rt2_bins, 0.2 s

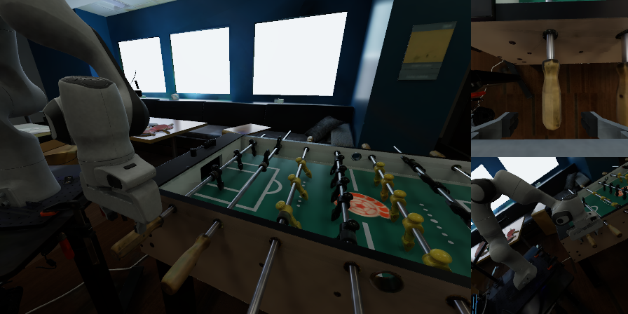R 420 -275 130, 0 0 -100, 85 -53 0, 78. Camera 621 -629 407, 11 93 -36, 99 -11 0

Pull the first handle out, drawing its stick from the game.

0 128 127 123 129 128 131 0
